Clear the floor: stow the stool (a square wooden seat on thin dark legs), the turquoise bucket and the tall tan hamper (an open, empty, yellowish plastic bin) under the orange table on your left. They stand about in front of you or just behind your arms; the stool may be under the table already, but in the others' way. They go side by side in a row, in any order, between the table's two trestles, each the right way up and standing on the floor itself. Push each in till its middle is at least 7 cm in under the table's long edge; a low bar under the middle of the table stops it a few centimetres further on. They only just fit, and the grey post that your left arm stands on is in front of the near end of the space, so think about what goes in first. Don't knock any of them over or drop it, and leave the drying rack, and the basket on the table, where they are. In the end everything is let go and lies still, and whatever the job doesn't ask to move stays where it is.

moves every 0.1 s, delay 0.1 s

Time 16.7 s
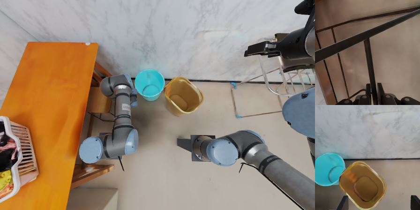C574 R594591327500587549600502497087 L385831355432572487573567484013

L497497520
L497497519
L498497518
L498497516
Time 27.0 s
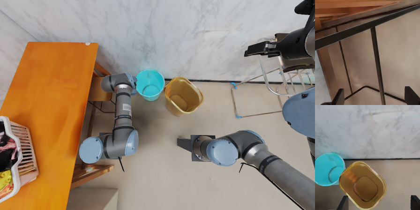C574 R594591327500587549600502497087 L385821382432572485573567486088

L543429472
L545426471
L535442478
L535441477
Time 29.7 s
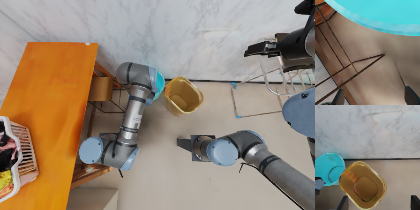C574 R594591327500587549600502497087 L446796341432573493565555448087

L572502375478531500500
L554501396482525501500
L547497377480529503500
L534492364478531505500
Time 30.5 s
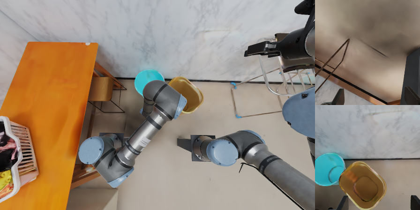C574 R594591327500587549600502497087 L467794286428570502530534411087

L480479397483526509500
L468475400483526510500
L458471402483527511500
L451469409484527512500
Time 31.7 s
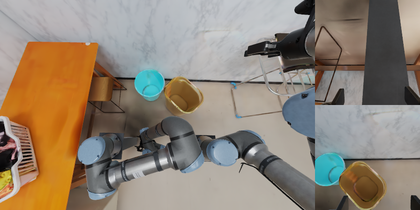C574 R594591327500587549600502497087 L448780239420558519482508402087

hold
hold
L500500499
L500501497499502499500
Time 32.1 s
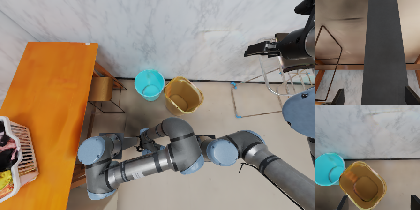C574 R594591327500587549600502497087 L448780239420557519482508402087

L501501492499505499500
L501502487498508499500
L500503481497512499500
L499504475496516500500
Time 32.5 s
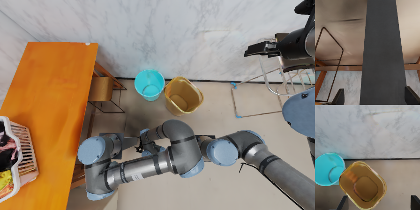C574 R594591327500587549600502497087 L448780237422558522477507403087

L497505469495520500500
L494506464494523500500
L491507460493526500500
L486508457492529501500
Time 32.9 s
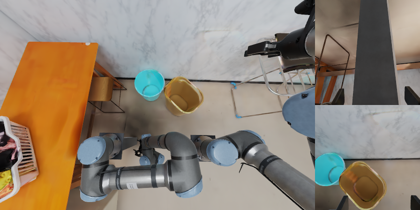C574 R594591327500587549600502497087 L447781229426559533461503408087

L480508455492531502500
L473509453491534502500
L466509454491536503500
L459509456491537504500
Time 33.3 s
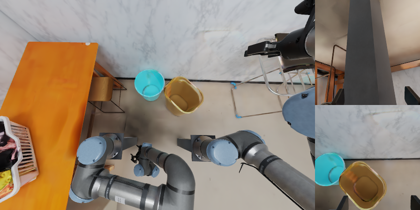C574 R594591327500587549600502497087 L442783218436561547438496421087

L452509459491539505500
L446509464491540506500
L440508470492540506500
L435508477492541507500
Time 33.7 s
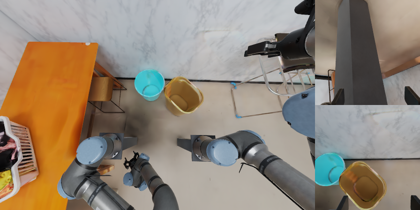C574 R594591327500587549600502497087 L431785209452563561417488446087

L431507485493541508500
L429507493493541508500
L429507501494540509500
L430506509495539509500
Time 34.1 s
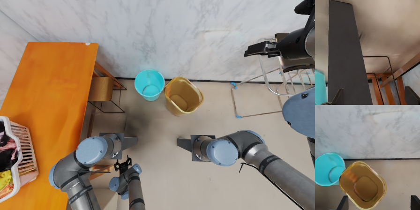C574 R594591327500587549600502497087 L415786205470564571405481477087

L432506517496538509500
L435505524497537509500
L440505529498535509500
L445505534499534509500
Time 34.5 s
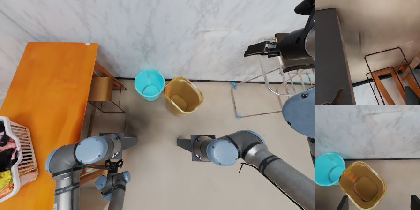C574 R594591327500587549600502497087 L398787209489565575404473509087

L451504536499531508500
L458503537500529508500
L464503537500525507500
L471503534500522506500
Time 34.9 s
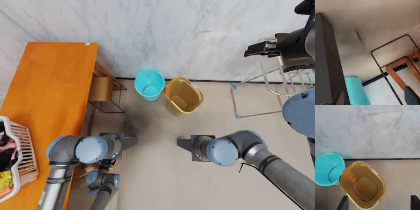C574 R594591327500587549600502497087 L387788217504565576411467533087

L477502530500518505500
L482502525500515504500
L488502518500511503500
L492501512500507502500
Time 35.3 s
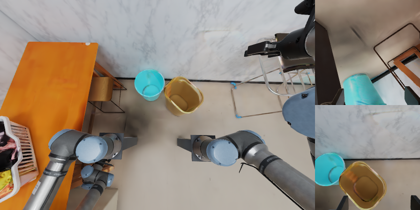C574 R594591327500587549600502497087 L381788224512565575419464545087

L496501506500504501500
L498501503
hold
hold
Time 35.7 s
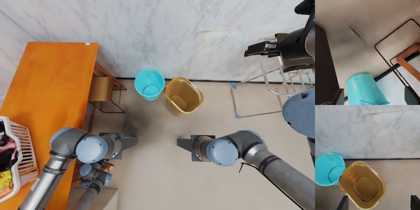C574 R594591327500587549600502497087 L380789226514565574420463548087

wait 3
R498501503
R492505511499501502500
R483511524498503504500
R470520540496504506500
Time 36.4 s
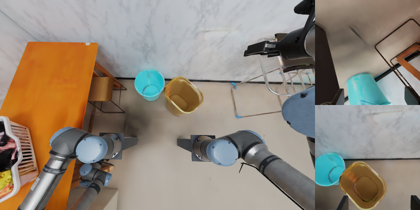C574 R593592328500587549600503496087 L380789226515566574421463548087

R457531555495506509500
R443543569493508511500
R430557579492510513500
R417573586490512514500
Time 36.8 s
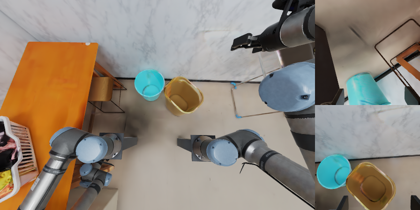C574 R583600342495589545599510491087 L380789226514566574421463548087

R433560567492510511500
R424573568490511512500
R416588566489513512500
R431573552491510510500
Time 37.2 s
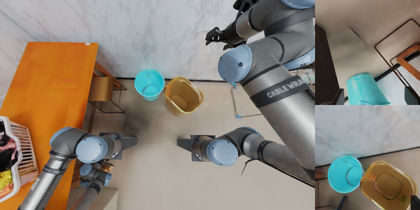C574 R565617360490592538596519480087 L380789226514566574421463548087

R420592552489512510500
R412610548487514511500
R428591537489512509500
R419611533487514509500
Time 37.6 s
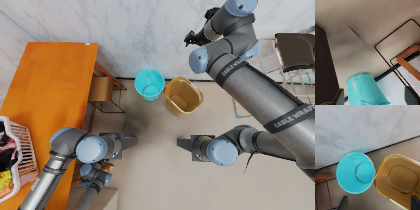C574 R545639372485594531592525468087 L380789226514566574421463548087

R441583521490510507500
R431604517488512507500
R424624510486514507500
R438603506489512506500
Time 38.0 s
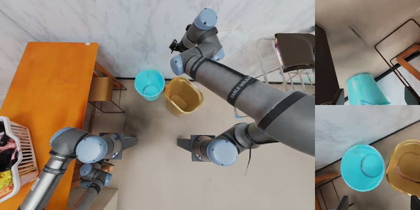C574 R529662378482596523586527457087 L380789226514566574421463548087

R433621497487514506500
R452590495490510504500
R448607487488512504500
R447621478487514504500
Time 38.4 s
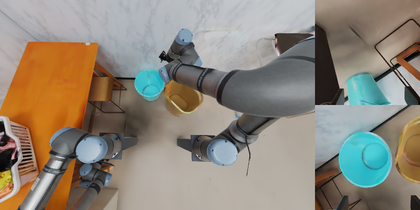C574 R514689378480597516580525446087 L380789226514566574420463548087

R458599480489511503500
R458610471488512503500
R462612464487513502500
R465616458487513502500
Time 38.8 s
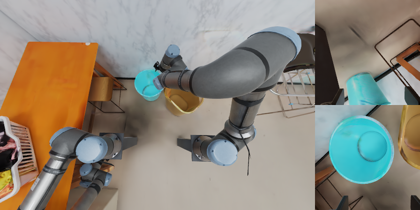C574 R504715372478597508573522436087 L380789226514566574420463548087

R474591465490511501500
R479585464490510501500
R484575465491509501500
R488566468492508500500
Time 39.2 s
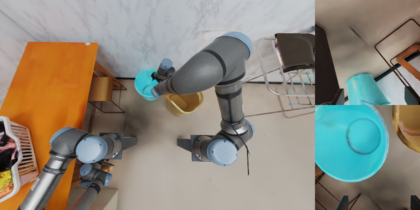C574 R497738363478598501567516427087 L380789226514566574420463548087

R491552474494506500500
R494535482496504500500
R497521489498502500500
R498511494
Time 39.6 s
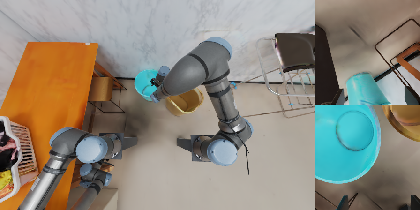C574 R495749357478597498563512423087 L380789226514566574420463548087

R499505497
R500503498
R500502499
hold
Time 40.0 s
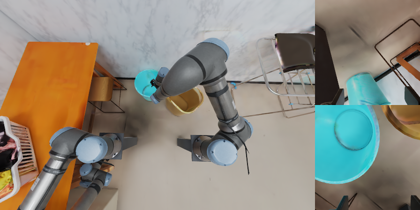C574 R495750357478597497563512423087 L380789226514566574421463548087

hold
R498502501500501500500
R493507504501504501500
R485515509503507503500
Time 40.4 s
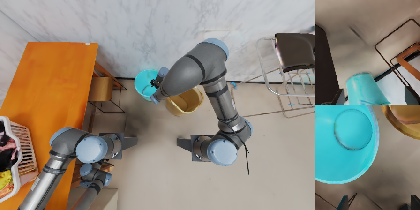C574 R495751356478597497562512423087 L380789226514566574420463548087

R476525515506512505500
R468535520508516508500
R461544522509520511500
R457551522510524514500
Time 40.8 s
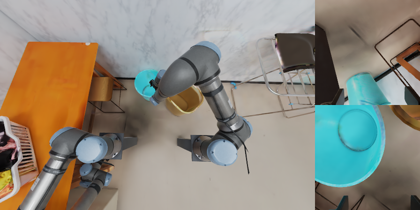C574 R489758360473596505553519418087 L380789226514566574420463548087

R455556520510526517500
R455558515510528521500
R458558509509529523500
R464556502508530526500
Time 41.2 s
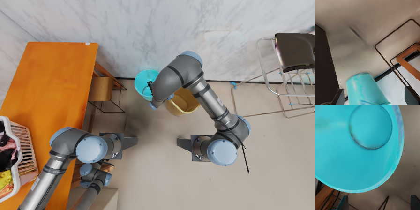C574 R478771365462591520531532410087 L380789226514566574420463548087

R471553496506529527500
R478548490504527528500
R485542485503525528500
R492536482502522527500
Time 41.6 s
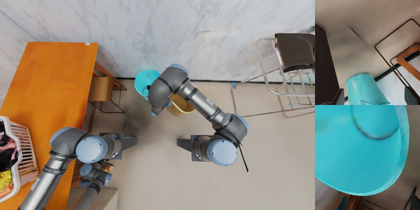C574 R471784363450579534501540408087 L380789226514566574420463548087

R497529481501519524500
R500522482500515520500
R502515486500511515500
R502509491500507510500
